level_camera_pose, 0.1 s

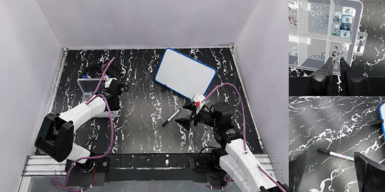R 169 816 389, -83 25 51, 52 0 85, 77. L -176 891 463, -16 84 52, 99 10 14, 12. Camera 957, -1 86 51, 100 1 0
R542704347417525551552500585077 L456723366484584552599510514012

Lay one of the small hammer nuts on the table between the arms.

R542705347418527550552502585078 L456723365483584552598510515013
